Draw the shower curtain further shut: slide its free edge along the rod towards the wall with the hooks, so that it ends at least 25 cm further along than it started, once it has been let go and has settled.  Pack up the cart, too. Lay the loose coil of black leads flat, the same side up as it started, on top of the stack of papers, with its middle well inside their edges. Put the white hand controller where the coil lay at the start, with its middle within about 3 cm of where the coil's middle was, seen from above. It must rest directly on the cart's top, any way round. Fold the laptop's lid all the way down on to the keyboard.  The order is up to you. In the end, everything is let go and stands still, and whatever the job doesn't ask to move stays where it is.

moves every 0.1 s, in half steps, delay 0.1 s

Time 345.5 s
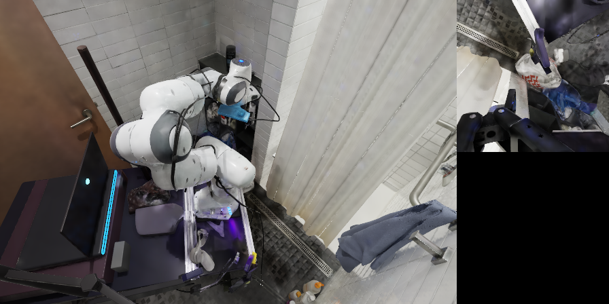C551 R513691443498600506408496538087e456599338

R321604439487498492500e483570418
R356600426489502490500e488570421
R391592424491504491500e493566428
R424580431493506491500e496560437
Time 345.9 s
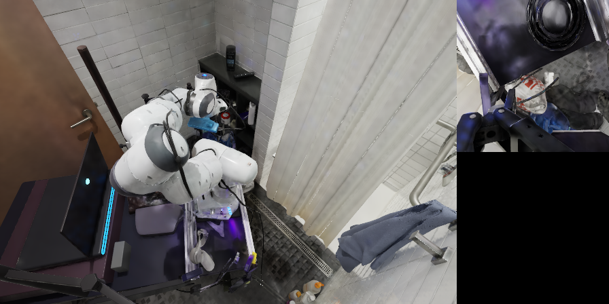C551 R477708435500600496405501531087e455607326

R454564444495506491500e496552451
R479544464499508494500e494540465
R497526483501510496500e491530478
R507514495502510498500
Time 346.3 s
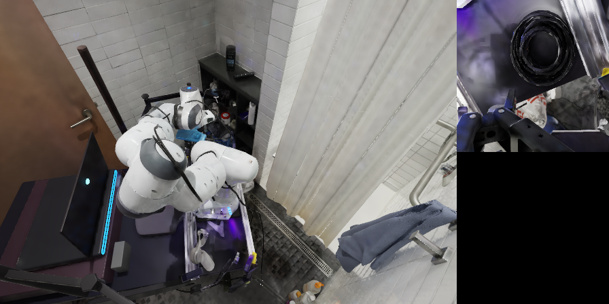C551 R467717427504600492404506529087e456612319

R510508500504510499500
R510508502504510499500
R510508502504510499500
R510508502504510499500
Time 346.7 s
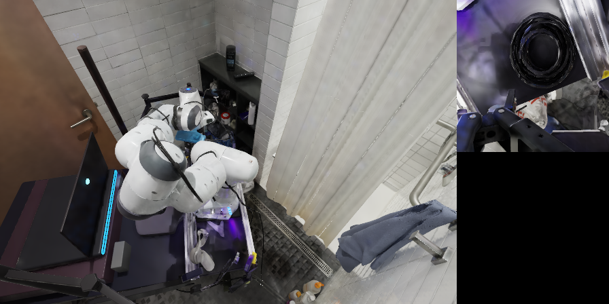C551 R467717426504600491405506529087e456613318

R510506502502508498500
R510502502502506498500
R506500503
hold
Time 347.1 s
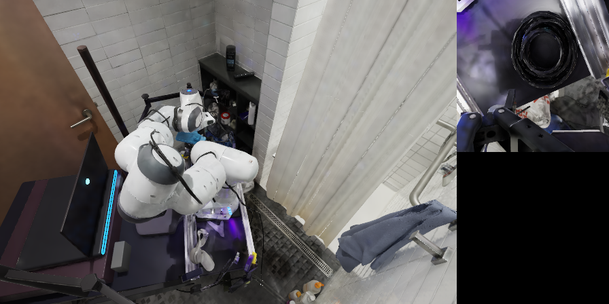C551 R468718426504600493406507533087e456615317

hold
hold
hold
hold
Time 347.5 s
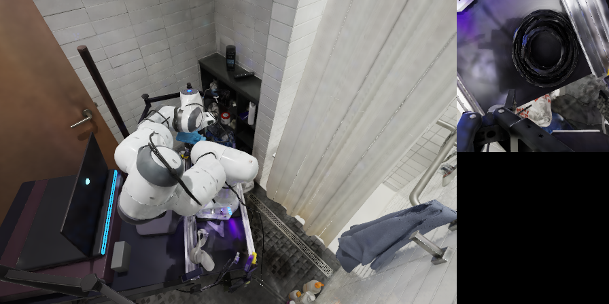C551 R469718426505600493406507534087e455616317

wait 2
R496500501
R496500501
R496510499498496502500e486500510
R497536495491492505500e454514531
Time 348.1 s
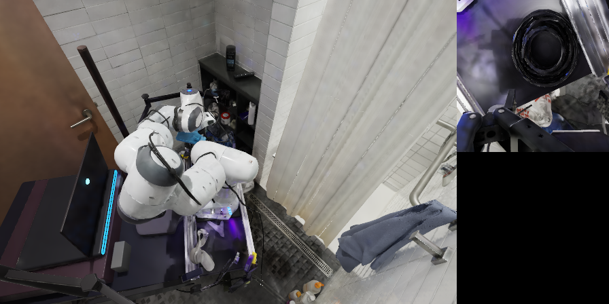C551 R469718426504600493406507534087e454616317

R498570489482486509500e416528559
R502596486477484515500e389542587
R506604487477482517500e385548601
R508582491481486515500e409542587
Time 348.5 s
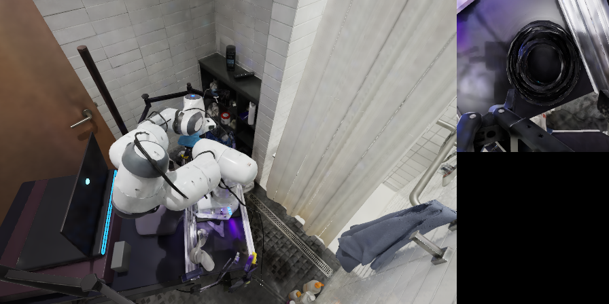C551 R467729423499599484404504529087e445619324

R506548499490490511500e445530554
R503518505497492504500
R501502506502494500500
R499498504504494499500
